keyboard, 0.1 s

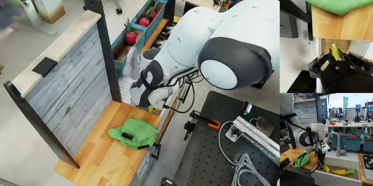R 54 887 556, 4 100 -1, -94 4 34, 27. Camera 857, 0 81 58, 100 0 0

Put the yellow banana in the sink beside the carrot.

> f7 x27
